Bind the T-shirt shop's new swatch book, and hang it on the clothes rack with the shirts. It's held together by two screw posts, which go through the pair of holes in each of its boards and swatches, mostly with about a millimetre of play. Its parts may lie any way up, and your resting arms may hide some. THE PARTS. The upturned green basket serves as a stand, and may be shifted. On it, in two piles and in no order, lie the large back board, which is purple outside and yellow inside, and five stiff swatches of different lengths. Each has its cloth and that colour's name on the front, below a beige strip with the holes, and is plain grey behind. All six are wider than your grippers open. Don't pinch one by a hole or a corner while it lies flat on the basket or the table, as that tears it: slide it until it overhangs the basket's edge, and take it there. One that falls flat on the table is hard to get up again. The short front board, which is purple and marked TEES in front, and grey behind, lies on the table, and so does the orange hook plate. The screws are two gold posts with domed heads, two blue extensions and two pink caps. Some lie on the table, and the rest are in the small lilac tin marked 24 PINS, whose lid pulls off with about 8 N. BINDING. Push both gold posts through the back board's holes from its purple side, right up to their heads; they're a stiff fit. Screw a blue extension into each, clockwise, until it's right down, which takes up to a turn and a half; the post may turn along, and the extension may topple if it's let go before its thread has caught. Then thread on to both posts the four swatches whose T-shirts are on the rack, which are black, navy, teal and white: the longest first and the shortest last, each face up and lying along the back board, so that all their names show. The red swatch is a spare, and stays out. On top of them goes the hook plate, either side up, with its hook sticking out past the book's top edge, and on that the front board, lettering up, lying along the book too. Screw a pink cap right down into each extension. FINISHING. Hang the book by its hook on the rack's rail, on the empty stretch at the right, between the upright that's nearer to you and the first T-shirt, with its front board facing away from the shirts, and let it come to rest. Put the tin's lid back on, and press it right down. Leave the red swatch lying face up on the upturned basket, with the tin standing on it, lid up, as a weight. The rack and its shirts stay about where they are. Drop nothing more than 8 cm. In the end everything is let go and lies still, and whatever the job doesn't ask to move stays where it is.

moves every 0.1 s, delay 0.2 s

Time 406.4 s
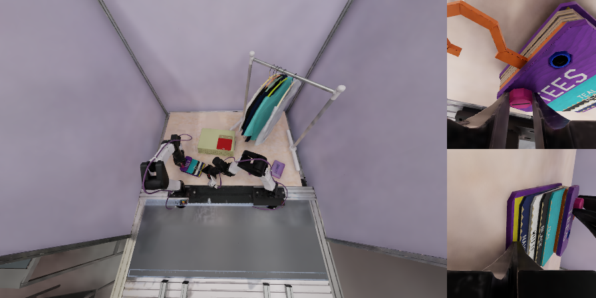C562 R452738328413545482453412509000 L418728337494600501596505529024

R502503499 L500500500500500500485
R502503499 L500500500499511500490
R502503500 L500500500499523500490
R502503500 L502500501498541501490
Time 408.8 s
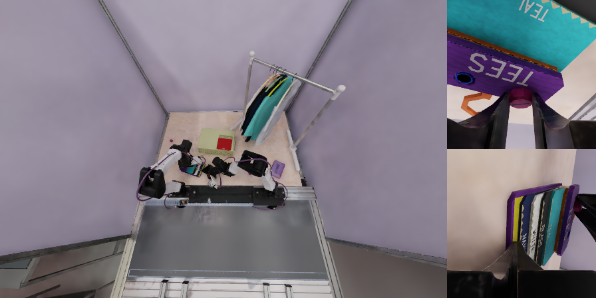C562 R452738328413545482453412509000 L419729336492600501513502401024

R502504499 L504500500
R502503499 L504500500
R502503500 L503500499499511499490
R502503500 L502500498497523499490
R502503500 L501500496496538500490
R502504499 L501500495496548500490
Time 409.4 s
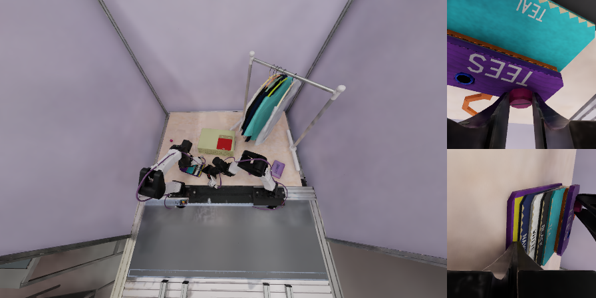C562 R452738328413545482453412509000 L419729336492600502508503400024

R502503499 L501500495496545500490
R502503499 L501500494495539500490
R502503500 L501499496495526500490
R502503500 L502498497496516500490
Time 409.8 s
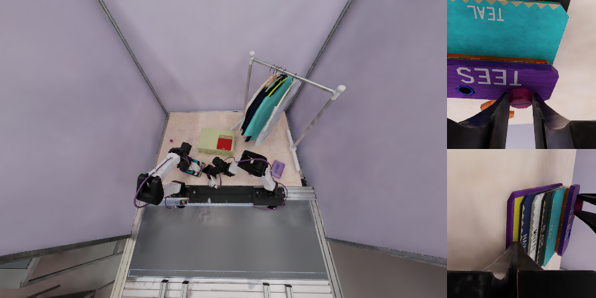C562 R452738328413545482453412509000 L419728335493600504471502404024

R502503500 L501498498497509499490
R502503500 L501499498498505499490
R502503499 L501499498498503499490
R502504499 L501499498
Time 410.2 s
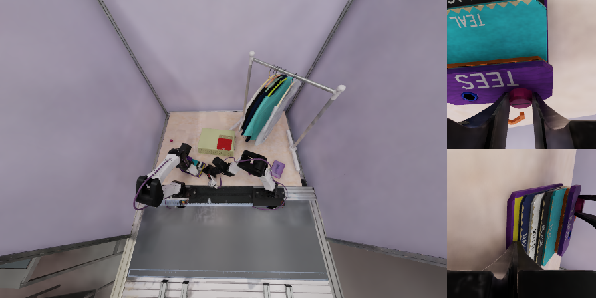C562 R452738328413545481453412510000 L419728335492600504455500410024

R502503499 L501500498
R502503500 L501500498
R502503500 L501500498
R502504500 L501500498
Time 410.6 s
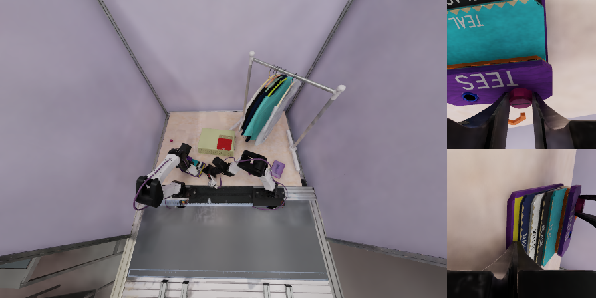C562 R452738328413545481453412510000 L419728335492600503454500411024

R502503499 L501500498
R502503499 L501500498
R502503499 L501499498
R502503500 L501499498
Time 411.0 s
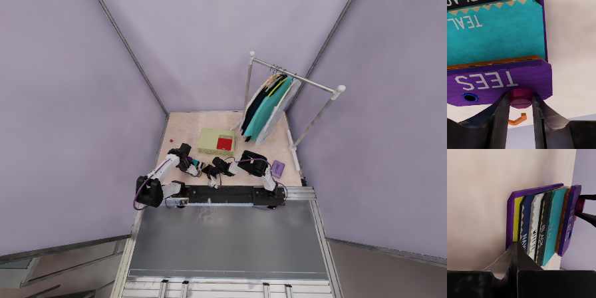C562 R452738328413545481453412510000 L419728335492600503453499412024

R502503500 L501499499
R502504500
R502503499 L502499501
R502504499 L502499502
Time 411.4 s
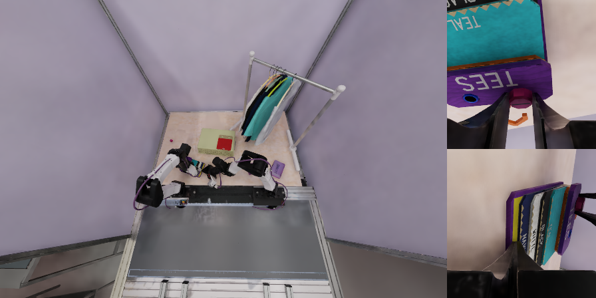C562 R452738328413545481453412510000 L419728334493600502453498412024

R502503499 L501499503
R502503500 L501499503
R502503500 L500501501
R502503500 L500502500
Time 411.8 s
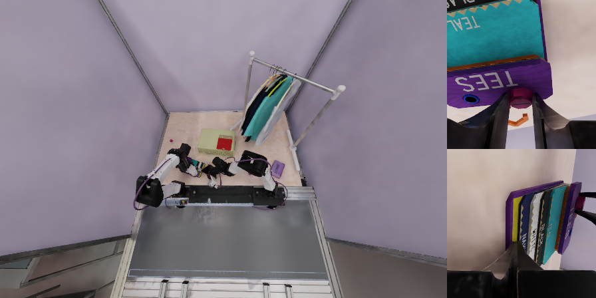C562 R452738328413545481453412510000 L419728334493600501453498412024

R502503499 L500502500501500500518
R502503499 L500502500501500500518
R502503499 L499502500501500500516
R502503500 L491500502502500505500
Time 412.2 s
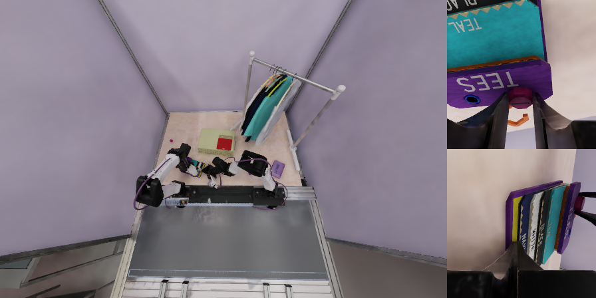C562 R452738328413545481453412510000 L421728333496600500453498412033

R502503500 L487499503503500508500
R502503500 L487499503503500508500
R502504499 L487499503503500508500
R502503499 L487495497500499508500
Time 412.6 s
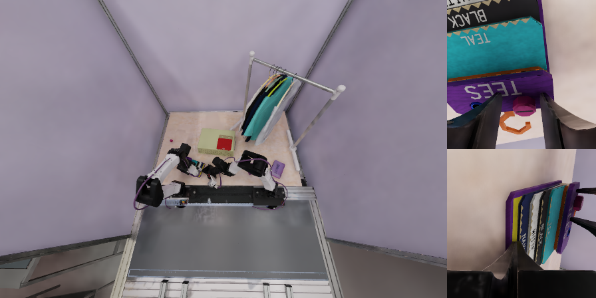C562 R452738328413545481453412510000 L423729333501600499453500412041

R502503499 L487491491497500507500
R502503500 L490479497500497505500
R502504500 L492467505503494503500
R502504500 L489460525513479502500
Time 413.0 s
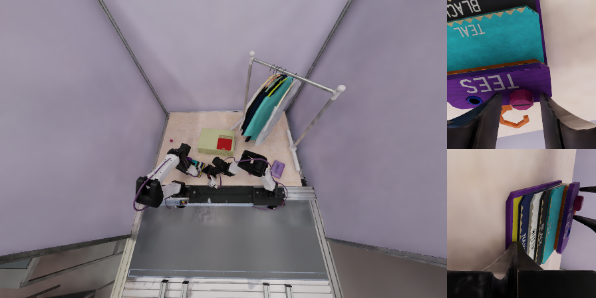C562 R452738328413545481453412510000 L421728333497600500453498412041

R502503499 L483461536519464501500
R502503499 L475470544523450499500
R502503499 L472476553527444497500
R502503500 L471483558530440494500
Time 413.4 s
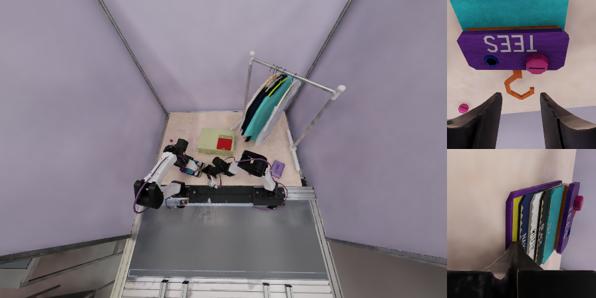C562 R452738328413545481453412510000 L419717339496599511469509405041

R502503500 L470486561533438492500
R502503500 L469488562536437489500
R502503499 L468488563538436487500
R502503499 L468489564540437484500
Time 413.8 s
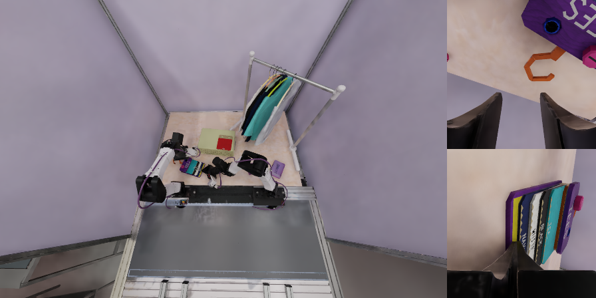C562 R452738328413545481453412510000 L411714352489595529522530407041

R502503499 L467488566542438483500
R502503500 L467489567545439481500
R502503500 L466489567547441480500
R502503500 L466491566550442478500
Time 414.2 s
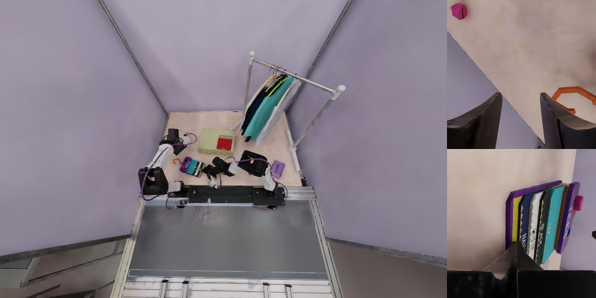C562 R452738328413545481453412510000 L403716366479587545571545446041

R502503499 L465494564551443477500
R502503499 L465503559550446476500
R502503499 L466512554549449476500
R502503500 L470523541541456479500
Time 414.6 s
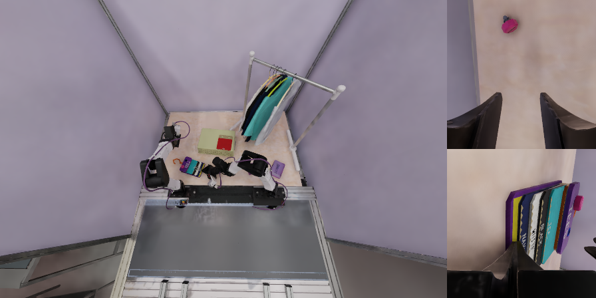C562 R452738328413545481453412510000 L394717381466572561592538507041

R502503500 L474528532534462483500
R502503500 L480521522526472488500
R502503499 L483513516520479492500
R502503499 L486501511516485497500
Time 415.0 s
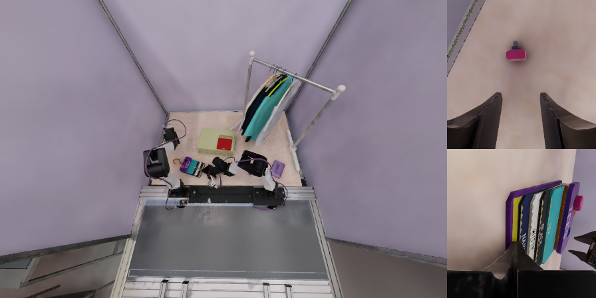C562 R452738328413545481453412510000 L389729390454563563586512550041

R502503500 L487495509512489499500
R502503500 L489494506509492501500
R502503500 L490496504507493501500
R502503499 L490497503506494501500
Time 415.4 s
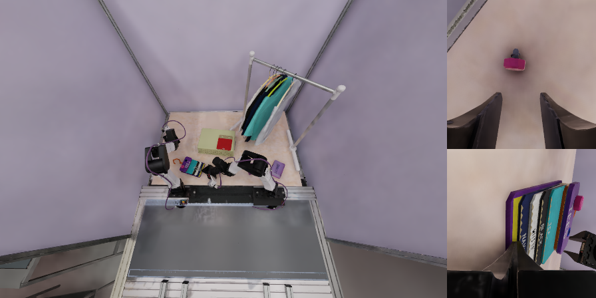C562 R452738328413545481453412510000 L387731393451559564580502559041

R502503500 L490498502505494501500
R502503499 L492499501504495501500
R502503500 L494499501503497501500
R501503499 L497499501
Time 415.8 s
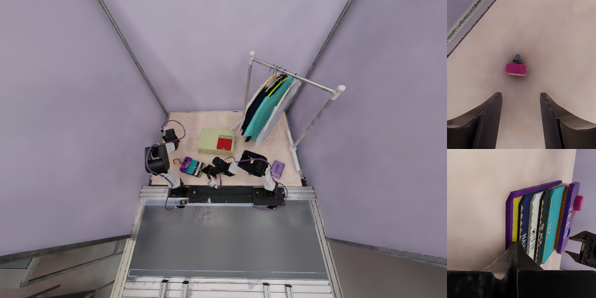C562 R452738328413545481453412510000 L386731394449557564578500562041

R502503500
R502503499
R502503500
R502503499 L501502499
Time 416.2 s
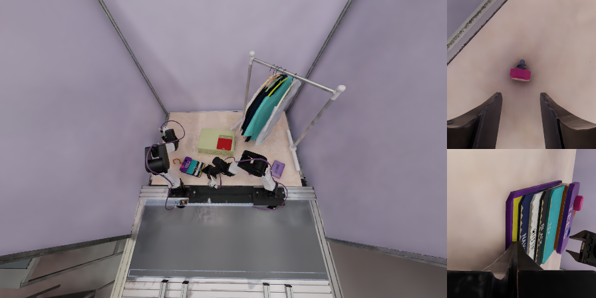C562 R452738328413545481453412510000 L384730394447555565577499564041

R502503500 L501502499
R502503500 L501502499
R502503500
R501503499
R501503499
R502503499 L499491508506502503500
R502503500 L497482516514503506500
R502503500 L497484515519506510500
R502503500 L497487513521509513500
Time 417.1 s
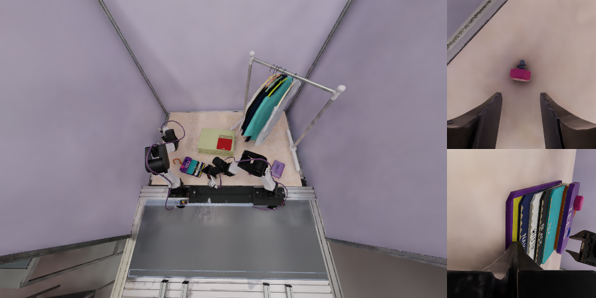C562 R452738328413545481453412510000 L384730394447554566577498564041

R502503500 L497494508521510515500
R502503499 L496494508521511516500
R502504499 L497493511518510513500
R502503499 L498489513514509510500
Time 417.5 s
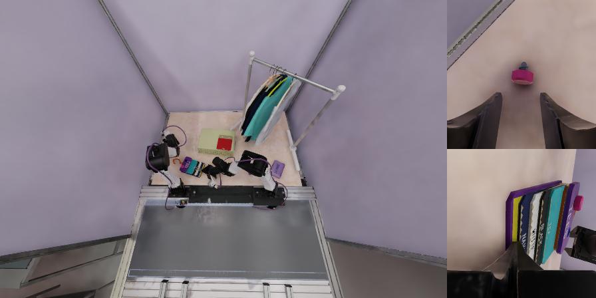C562 R452738328413545481453412510000 L383734393446540574580498560041

R502503500 L499487514511507507500
R502503500 L500491510507506505500
R502503500 L501494508504505503500
R502503499 L501496508503504503500
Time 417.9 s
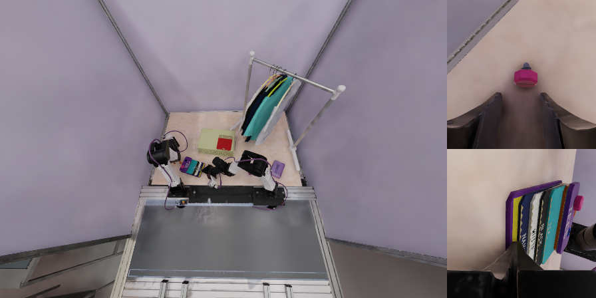C562 R452738328413545481453412510000 L382736394448529580584499555041

R502503499 L500496510503504502500
R502503500 L500497511503503502500
R502503500 L498497513502503501500
R502503500 L498499514501503501500
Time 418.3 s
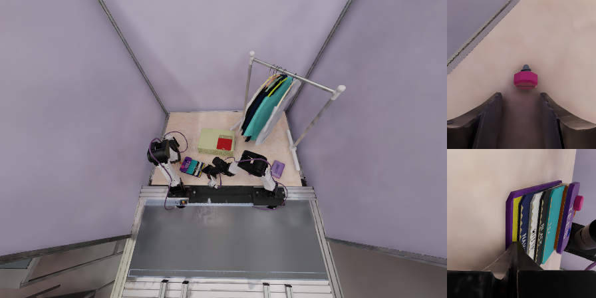C562 R452738328413545481453412510000 L381737395448527581584499554041

R502503499 L498499513501503501500
R502503499 L500499511500503501500
R502503499 L501499509
R502503500 L501499508
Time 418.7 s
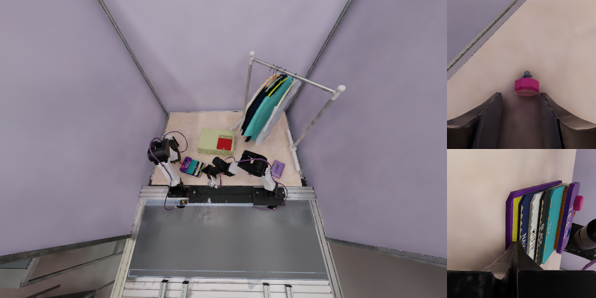C562 R452738328413545481453412510000 L380737396448525581584499554041

R502503500 L501499508
R502503500 L501499508
R502503499 L502499508
R501503499 L502499505
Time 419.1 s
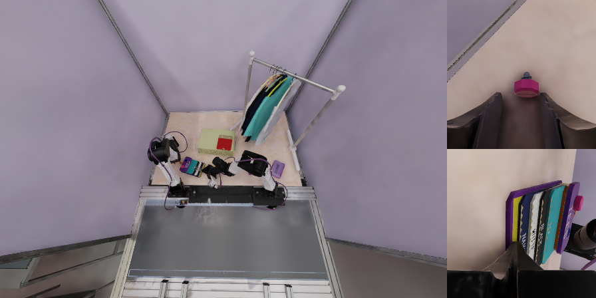C562 R452738328413545481453412510000 L380737397448525582584499554041

R502503499 L501499503
R502503500
R502503500
R502503500
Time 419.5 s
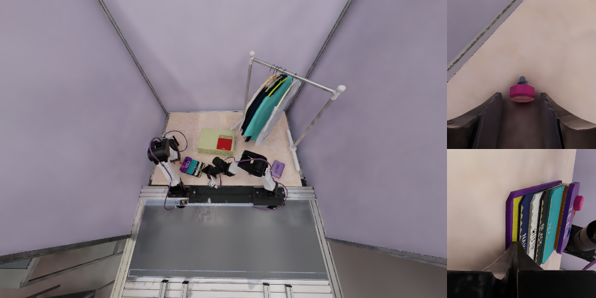C562 R452738328413545481453412510000 L380737398450526583585500552041

R502503499
R502503500 L500500501
R502503499 L499501502
R502503500 L499500502501500500467
R502503499 L499500501501500500467
R502503500 L499501500501500500477
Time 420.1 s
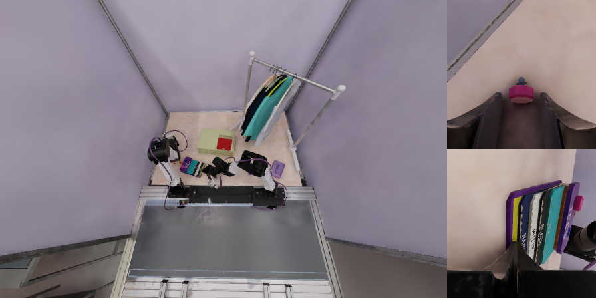C562 R452738328413545481453412510000 L381737398450526583586500552037

R502503499 L499500500500499500486
R502503500 L499500500500499500486
R502503499 L499500499500499500486
R502503500
R502503499
R502503500 L499501498499499499490
R502503499 L500501496497499499490
R502503500 L501498492493499498490
R502503499 L503495488489499497490
R502503500 L507484484489499492490
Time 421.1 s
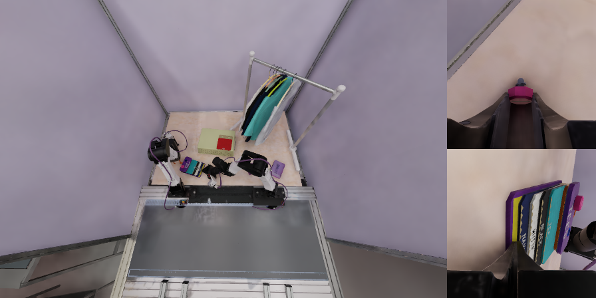C562 R452738328413545481453412510000 L381737399451526583586500551024

R502504499 L510472483493499488490
R502503500 L516464480496497481490
R502503499 L521463476497496474490
R502503500 L528471468494494466490
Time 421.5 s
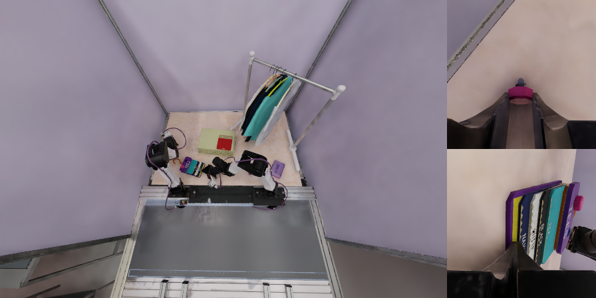C562 R452738328413545481453412510000 L382732395452537580586499552023

R502503499 L533477461491491459490
R502503500 L539485452487487452490
R502503499 L544490445484483448490
R502503500 L549496437480476444490
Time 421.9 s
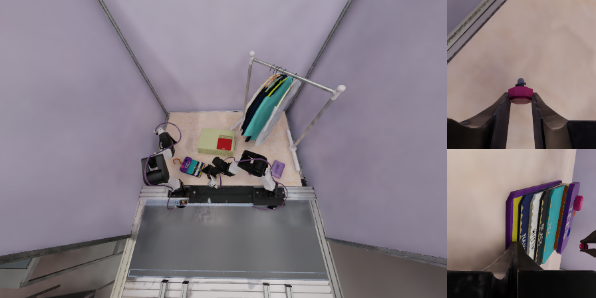C562 R452738328413545481453412510000 L388719388459550576579478557023

R502503499 L554499432476471442490
R502503500 L555501429473465443490
R502503500 L555501428471461445490
R502503500 L552502435472458450490
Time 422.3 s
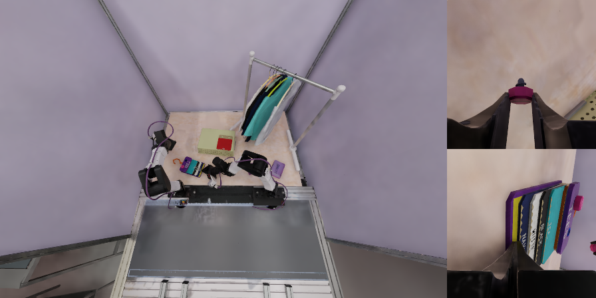C562 R452738328413545481453412510000 L399714375476577559548456576023

R502503499 L549500442474456455490
R502503499 L543504453476458463490
R502504499 L538507461479460469490
R502503500 L532514468481467476490
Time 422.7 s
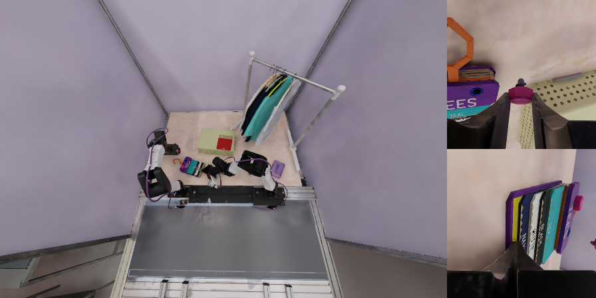C562 R452738328413545481453412510000 L412715359498595531497469595024

R502503500 L528522469482473481490
R502503500 L523526472485483486490
R502503499 L518524477489490490490
R502503499 L513516484493494494490
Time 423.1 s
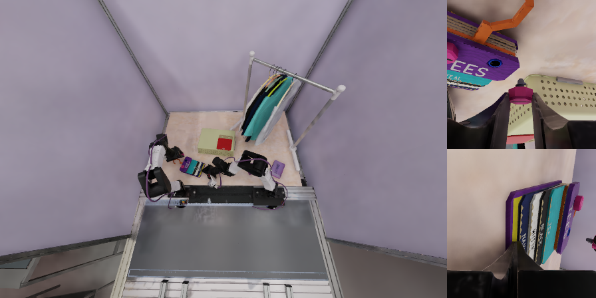C562 R452738328413545481453412510000 L419719352510598518463487592024

R502503499 L510511488495497495490
R502503500 L509507491496498496490
R502503500 L508506491496499497490
R502503500 L508507490496499497490
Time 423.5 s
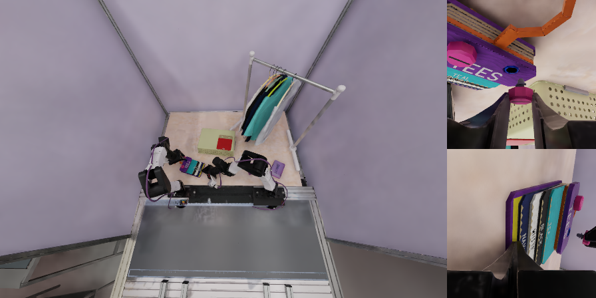C562 R452738328413545481453412510000 L420722349513598514457493590024

R502503499 L508506490496500497490
R502503500 L507506491496500497490
R502503500 L505503493497500498490
R502503500 L503502495
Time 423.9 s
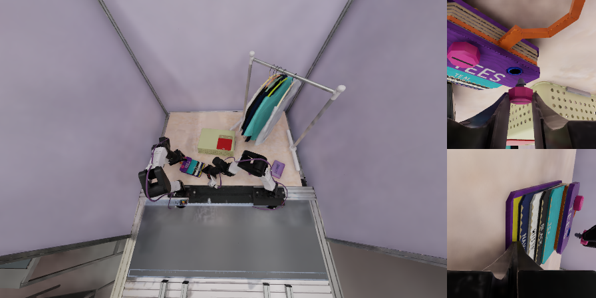C562 R452738328413545481453412509000 L421723348514598513456495590024

R502503499 L502501497
R502503499 L501500497
R502503499 L501500498
R502503500
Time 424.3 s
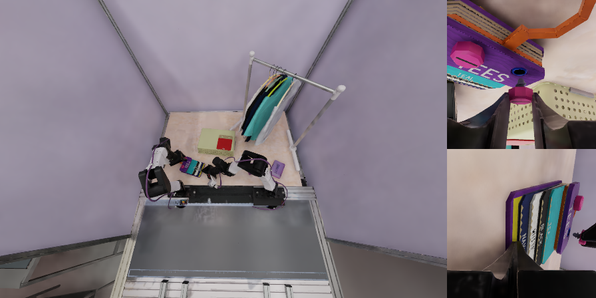C562 R452738328413545481453412509000 L422723348515598512456496590024

R502503500
R502503500
R502503499
R502503499
R502503499
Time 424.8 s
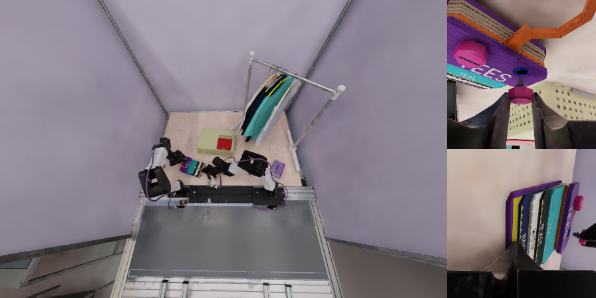C562 R452738328413545481453412509000 L422723347516598511456497590024

R502503500 L499500502502500499490
R502503500 L499501503503501497490
R502503500 L498503503504501496490
R502503499 L497504503504501495490
R502503499 L496505503504501497490
R502503499 L497504505504501498490
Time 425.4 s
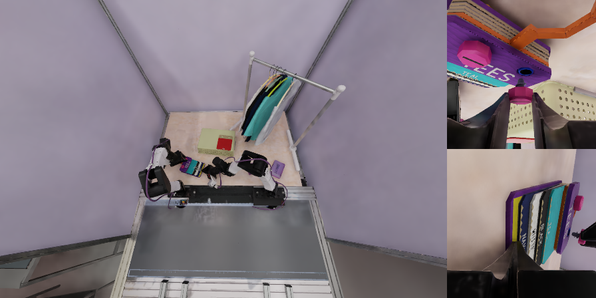C562 R452738328413545481453412509000 L423724346518598511456499590024

R502503500 L497503505504501499490
R502504500 L497503506503501500490
R502503500 L496504505503501500490
R502503499 L496504505
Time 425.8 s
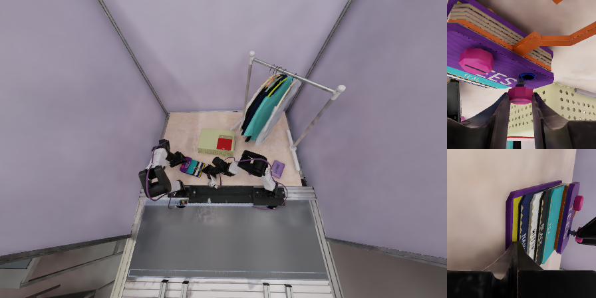C562 R452738328413545481453412509000 L423725346521597511456499590024

R502503500 L496505505
R502503499 L495507504
R502503500 L495508503
R502503499 L495509502
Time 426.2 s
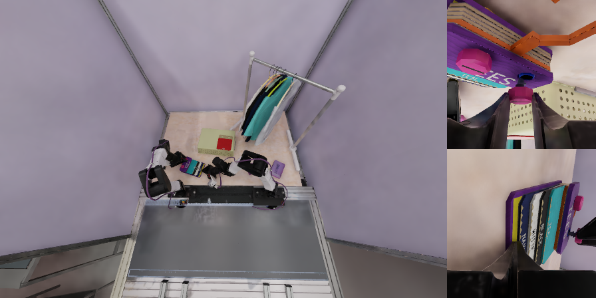C562 R452738328413545481453412509000 L424725347522597512456499590024

R502503500 L495510500500506502490
R502503499 L494511499500512503490
R502503500 L495510494497532503490
R502503499 L495510489494551503490
